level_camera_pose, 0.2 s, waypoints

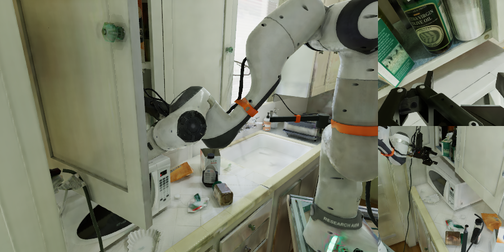R -156 283 709, -49 41 77, 86 37 34, 77. Camera 684, 0 30 95, 100 0 0
R461571427451541577586537534077

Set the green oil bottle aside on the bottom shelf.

R454563422448538577585517549078
